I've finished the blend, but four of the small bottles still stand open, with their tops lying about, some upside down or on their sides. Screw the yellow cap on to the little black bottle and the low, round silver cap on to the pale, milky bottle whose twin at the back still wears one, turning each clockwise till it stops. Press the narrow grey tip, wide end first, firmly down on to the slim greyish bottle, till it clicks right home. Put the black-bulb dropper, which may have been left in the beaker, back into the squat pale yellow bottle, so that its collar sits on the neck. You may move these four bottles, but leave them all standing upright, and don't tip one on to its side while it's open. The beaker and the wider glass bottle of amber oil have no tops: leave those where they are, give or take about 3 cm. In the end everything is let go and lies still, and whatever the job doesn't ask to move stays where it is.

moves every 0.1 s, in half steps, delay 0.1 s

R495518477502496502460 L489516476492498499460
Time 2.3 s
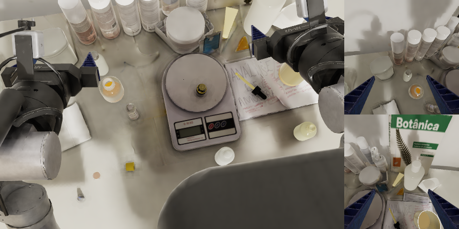C577 R551666337476559577596502528104e578660233 L446669321504560580600496498103e448661213

R488536454506492503460 L480534453484496498460
R490536456504492503471e545494428 L480530459486496498460e456492467
R488534454502492502489e558484432 L482528459488496498465e443486464
R490540446504490501500 L479536449484498500478
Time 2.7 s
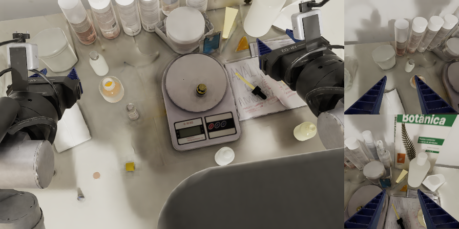C577 R549672329471556578594502533061e583659220 L442675312503568573600494502043e443660209

R484546439503490505500 L478542440482496497492
R493532461502494502500e544474446 L483524463490496499500e468488471
R494530459502494502500e553468451 L483526463488496498500e462484472
R490534446506488503500 L481534451484498498500
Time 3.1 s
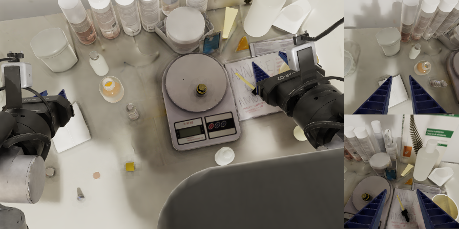C577 R547679320466552578592503539060e590654206 L439682303502575566600493504035e437658202

R489546436504488503500 L476542442480496497500
R496534457500494500500 L481526463488496498500
R494530455501492504500 L483526463488496498500e483488479
R492530444507486507500 L477536450482494497500e477486475
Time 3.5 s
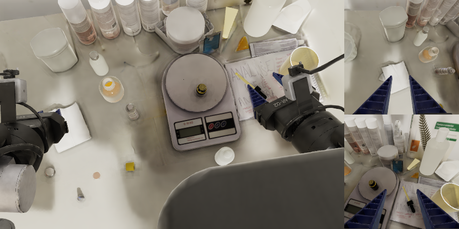C577 R545684311458547578589504546060e597646196 L435688294503581558599491508035e434656197

R498546431503484507500e567436469 L472544441478492499500
R498530455501490504500 L481528463486494500500
R499530453502490502500 L485524466488494498500
R492530442505486507500 L480530457484492498500
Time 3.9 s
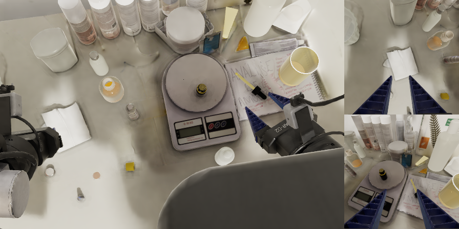C577 R544690300449542575584505554060e608636192 L431694285501587549599492513035e431654194

R496542429503484507500 L477538450480492497500e477482480
R499528453502490502500 L486524470488496498500e474482484
R497530453502490502500 L486522470490496501500
R494530443505486507500 L487526464488496498500
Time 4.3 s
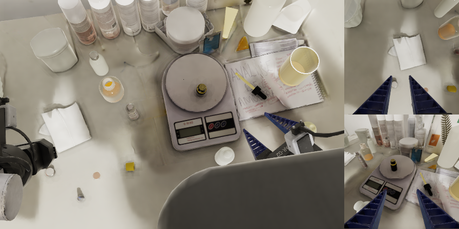C577 R543695290441536572579506561060e618628197 L427700277500592540598492518035e428652191

R496536445503486505500 L486524468488496498500
R494530455507480505500 L488522472488496498500e479486493
R492530454511470508500 L490524470488494498500e475484492
R498524469506480503500 L493518479492496499500
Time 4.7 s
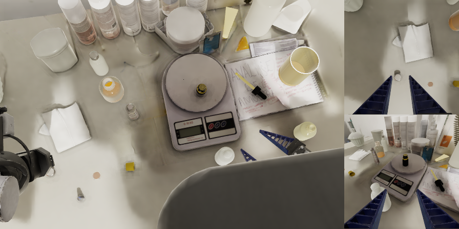C577 R542701279429528564568506573060e625625207 L425704271500595532597493522035e426650191

R497522475504484503500 L498516486484494498500
R494518471507480505500 L498518484474488498500
R501518480506486501500 L501510494484492498500e467490534
R500514484504490503500 L501510496488494498500e462482525
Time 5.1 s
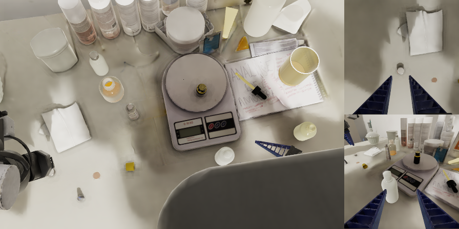C577 R541704275421525557559504580060e627626217 L425707268500598520595494529035e423650195

R497514481505488505500 L499514490482494499500
R500514488502492500500 L503508496488496498500
R499510492502494500500 L500506498492496499500e473482518
R498506488504492503500 L501508494490494499500e465476519
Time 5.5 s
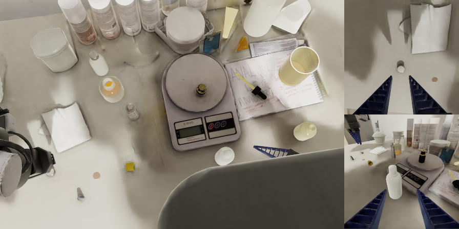C577 R541706272417521552554502584060e627628219 L425709267500599511594496534035e418647200

R499508492 L499506496492498501500
R497506493500496502500 L501506496492498499500
R497506492502494502500 L501508496490496499500e475480521
R497508490502494500500 L501508496490494499500e468474524
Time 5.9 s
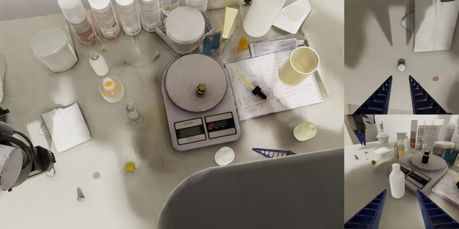C577 R541707271415519549550502586060e626629221 L425710266501600505593497537035e414645203

R497508492502496500500 L499508494490496501500
R497506492502494502500 L503506496494498499500
R497506490502494502500 Le478478511
R499504494 Le479478507
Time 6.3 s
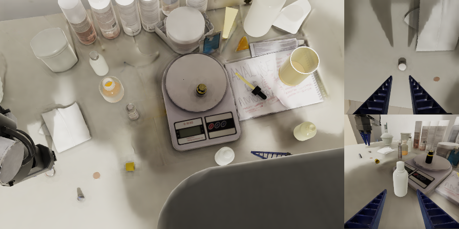C577 R540708269413518546547500588060e626630222 L426711265502600501592498539035e410642206

R498502498 L496500499
hold
hold
hold
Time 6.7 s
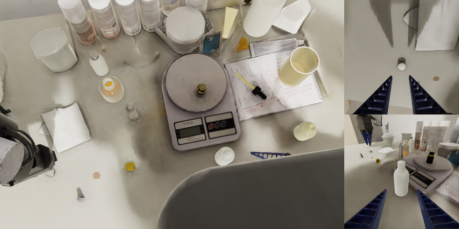C577 R540708269413518546546500589060e625631223 L425711265501600500592499539035e408640206

hold
R483510508 L500516500
R467520516 L504530499
R478514511 L505522497
R485512508 L505518495e489488507
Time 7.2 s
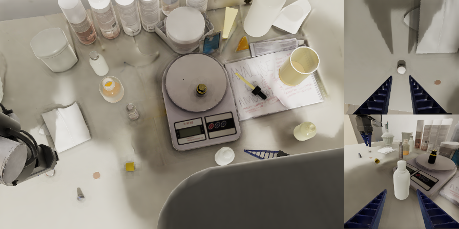C577 R536711271413517546547500589060e623634224 L426715265501600500592499539035e408640207

R480514511 L503522496e487486506
R485508508 L501514496
R489508507 L500510498
R487510506 L500512500
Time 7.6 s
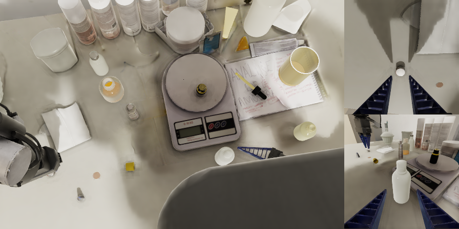C577 R533713272413518546547500589060e621637224 L426718265501600500592499539035e407639207

R489504505 L500510498
R493506503 L502508498e493492507
R491506505 L502510500e493492507
R493504503 L498506500
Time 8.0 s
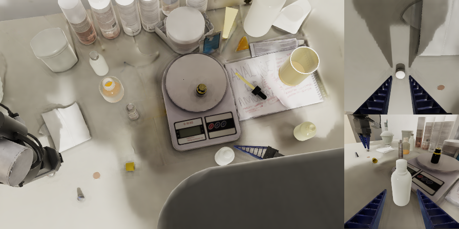C577 R531714274413517546547500589060e620638225 L426720265501600500592499539035e407638207

R494504501 L500506498
R493506503 L500508500
R493506503 L500510498
R493506503 L502510498
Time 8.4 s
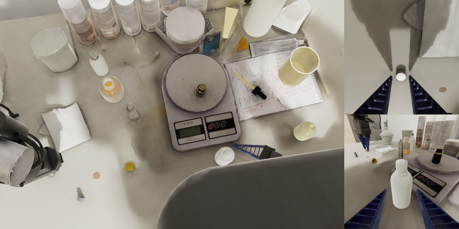C577 R530715274413517546547500589060e619639225 L426721265501600500592499539035e407638208

R492504503 L502506498
R493504503
R496502501500500500460 L500502500500500500465
R498502500500500500460 L500502500500500500465
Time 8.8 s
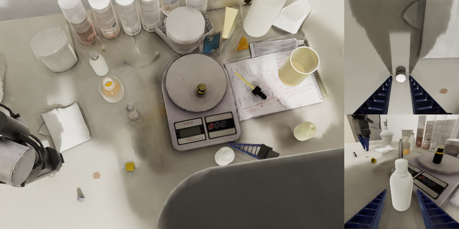C577 R528715275413517546547500589046e618640226 L426722265501600500592499539020e407639208

R500502500500500500460 L502500498498500500480
R500502500500500500463 L502500500500500500481
R500502500500500500463 L502500502500500500481
R500502500500500500463
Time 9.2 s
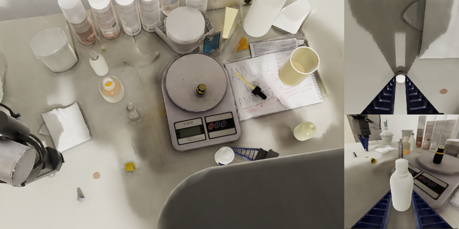C577 R528715275413517546547500589038e618640225 L426722265501600500592499539020e407639208

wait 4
R483492494 L520478499500496500490
R465482489 L541456498500492500490
R473482492 L532466505
R478486497 L540478504502494500490
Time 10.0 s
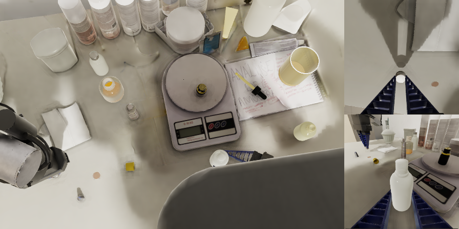C577 R524714273413518545546501589038e617641224 L431717265501600500591499542020e408639209

R476494497 L557478498500488502490e505506521
R469490492 L573474500502490500490e504504529
R479490495 L544482500502494502490
R482492497 L546484501502494500490
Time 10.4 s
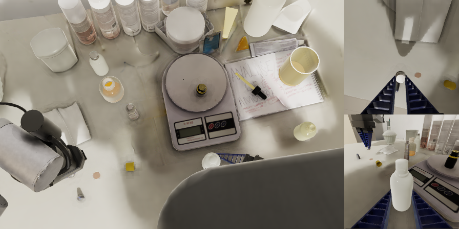C577 R519714271413518545546501589038e616642222 L442713264500600500587501550020e410641213

R482492497 L559480500500488502490
R480490495 L571476500500488500490e510506546
R486490498 L548482503502494500490e492486539
R490492501 L542482502502494502490
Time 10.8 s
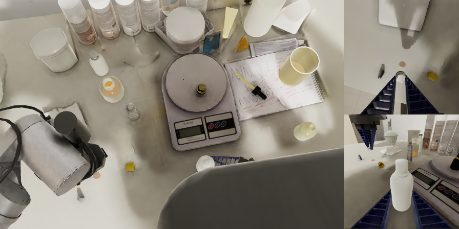C577 R516714269413518545546501589038e614643221 L454709264499600499582501558020e413644219

R488492500 L559478498502486500490
R486492498 L571474500502484498490e526512542
R490490499 L546482501502490498490e507494539
R494492501 L546482503504490501490
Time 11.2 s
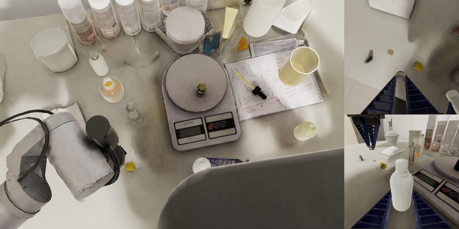C577 R514714268413518545546501589038e613644220 L465705264499600500575501566020e417645227

R492492501 L557478500502480500490
R492494501 L570474502503480496490
R494494501 L544482502502488498490
R495496503 L544482500502488498490e513484550
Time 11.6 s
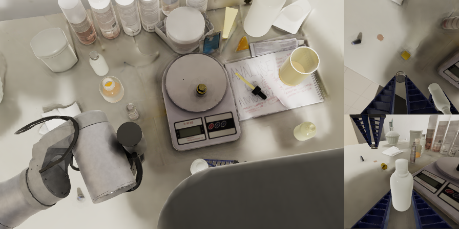C577 R513714268413518545546501589038e613644219 L477701264500600501565500576020e421644237

R498498502 L559478500504480499490e523480564
R498500502 L568476506504480499490
R498498502 L546484503502490498490
R498498502 L544488504500490500490e530484545
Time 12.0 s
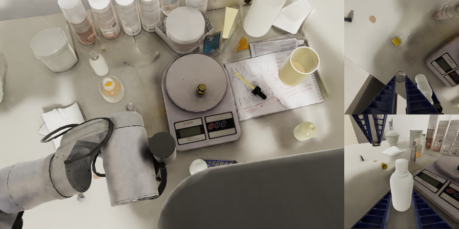C577 R513714268413518546547501589038e612645219 L488697264501600503554497584020e427641248

R497498504 L558486504500482500490e544480559
R497500504 L565482509502484500490
R498502502 L563486509500484500490
R498502502 L561488511498484500490
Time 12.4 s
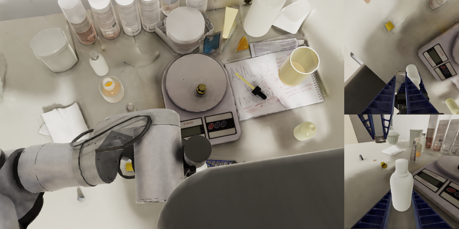C577 R513715268413517546547500589038e612645220 L501694265501600502541498591020e436639257

L535494507498492500490e528478532
L527496506500494500490e518474529
L529494508500490502490
L523494505
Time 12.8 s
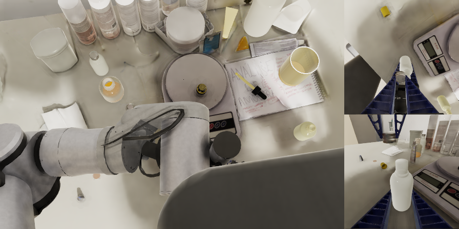C577 R512715268413517546546500589038e611646220 L509692266500600501535499594020e443635263

L518496505500496500490e509474521
L520496505500494500490e510466528
L511498508
L512500504500496500490
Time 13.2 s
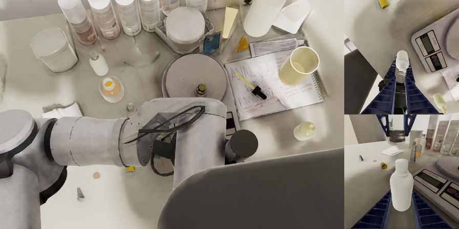C577 R512715268413517546546500589038e611646220 L513691267500600501532499595020e446631267

L514502502e505474519
L510500503e501462524
L499504508
L502508502502498500490
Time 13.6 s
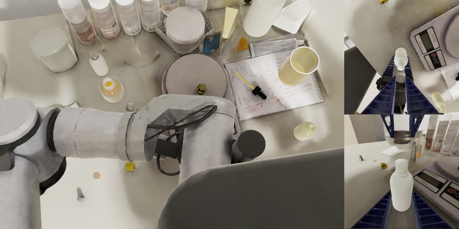C577 R512715268413517546546500589038e611646220 L515692267501600500530499595020e447627270

L502510502e498476514
L502510498e498470516
L495510505
L496510501
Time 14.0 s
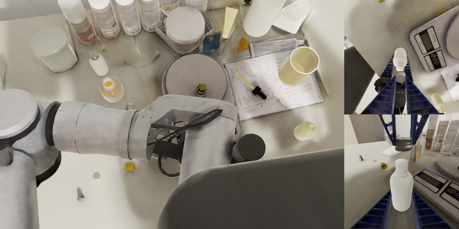C577 R512715268413517546546500589038e611646220 L515694267501600501530499595020e447624272

L498506502
L498504502e497490506
Le497488506
L497500504
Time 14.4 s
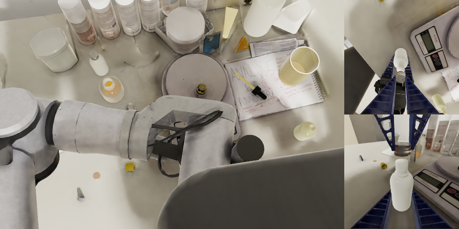C577 R512715268413517546546500589038e611646220 L515695267501600501530499595020e447623272

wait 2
L498504502
L496510501
L494512499
L496512497
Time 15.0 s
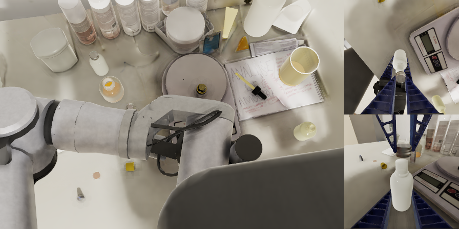C577 R512715268413517546546500589038e611646220 L515696267501600501529499596020e447623272

L500512500e499490504
L500512500e501490504
L498510502
L498512500
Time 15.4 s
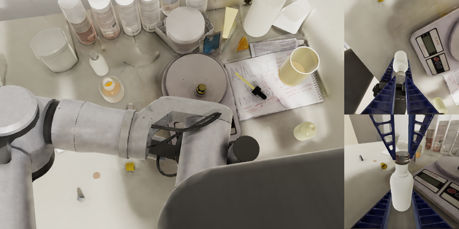C577 R512715268413517546546500589038e611646220 L514698267501600501530499595020e446622272

L500514500
L500510500
L500500500
hold
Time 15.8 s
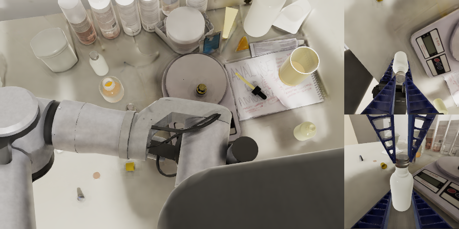C577 R512715268413517546547501589038e611646220 L514699267501600501530499595020e446622272

L500500500
hold
L500500500500526500490
L500500500500554500490
L500502500500560500490
L500502500500560500490
L500504500500560500490
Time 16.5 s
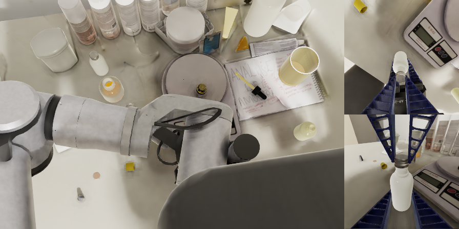C577 R512715268413517546547501589038e611646220 L514699267501600501567499574020e447620274

L500504500500560500490e506500501
L500502500500560502490e508502501
L500502500500558500490
L500502500500558500490
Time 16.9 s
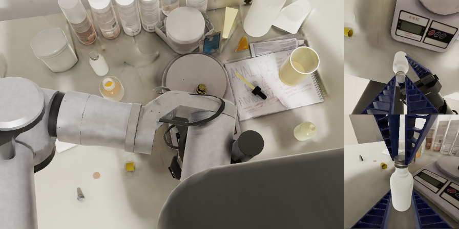C577 R512715268413517546547501589038e611646220 L514699267501600500593499536020e449618275

L498502500500560500490
L498502500500560502490
L500502500500560502490
L500506500502560500490e510502499
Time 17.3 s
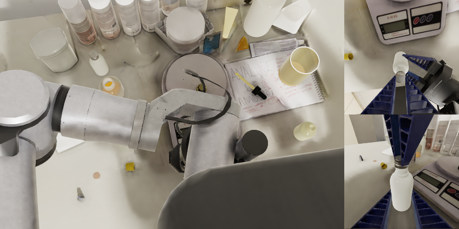C577 R512715268413517546547500589038e611646220 L514699267501600499600499490020e451615276

L500508500502560500490e506506499
L498506498500560500490
L498504500500560502490
L498502500500560502490
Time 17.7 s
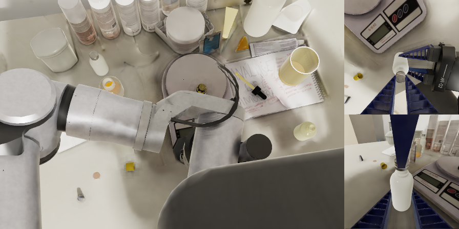C577 R512715268413517546547500589038e611646220 L514700267501600500585499447020e453614276

L498502500500560502490
L498502500500560500490
L498502500500560500490e504500501
L498502500500560500490e504504499
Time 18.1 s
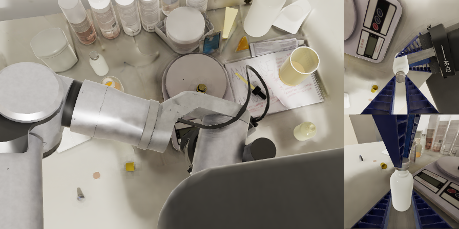C577 R512715268413517546547500589038e611646220 L513700267501600499552499414020e455612277

L498502500502560500490
L498500500502560502490
L498498500502562502490
L498498500500560500490
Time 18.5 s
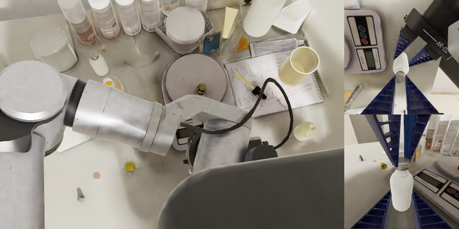C577 R512715268413517546547500589038e611646220 L513700268500600499508499400020e456611278

L500500500500500500490
L500500500500500500490
L500500500500518500490
L500500500500506500490
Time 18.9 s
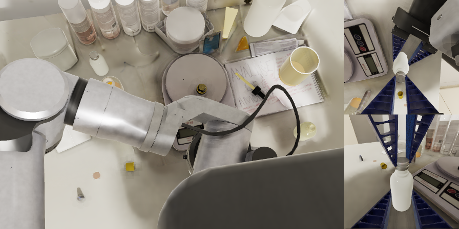C577 R512715268413517546547500589038e611646220 L513700268500600499497499400020e456610278

hold
hold
L500500500500514500490
L500500500500526500490
L500500500500528500490
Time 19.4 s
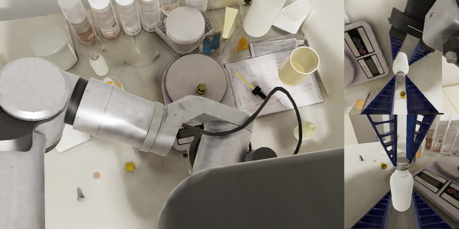C577 R512715268413517546547500589038e611646220 L513700268500600499488499401020e457609278

L500500500502528500490
L498500500502528500490
L498500500500530500490
L500500500500516500490
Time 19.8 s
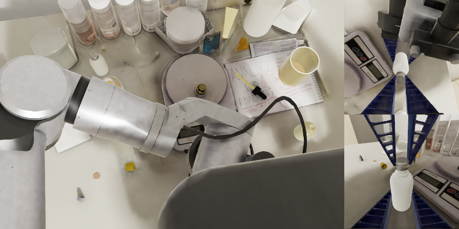C577 R512715268413517546547500589038e611646220 L514700268500600499467499405019e457608279

hold
hold
hold
R500500500500500500524 L500500502500502500517
R500500500500500500524 L500500502500502500517
